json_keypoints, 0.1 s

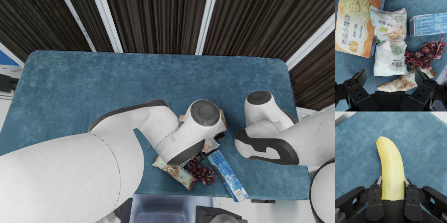R 346 -388 42, -26 -37 -89, -77 63 -4, 31. L 309 -87 137, -1 -1 -100, -87 -50 1, 85. Camera 145 -21 868, 37 5 -93, 11 -99 -1
{"right": {"points": [376.9, -343.7, 148.7, 365.4, -404.2, 42.6, 325.6, -371.7, 40.8]}, "left": {"points": [310.0, -86.6, 257.1, 263.9, -113.5, 137.5, 354.7, -61.0, 136.7]}}

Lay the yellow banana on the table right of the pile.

{"right": {"points": [377.6, -343.7, 149.0, 364.2, -402.5, 42.7, 328.3, -373.2, 41.1]}, "left": {"points": [309.6, -83.6, 257.9, 263.4, -110.5, 138.3, 354.3, -57.9, 137.5]}}
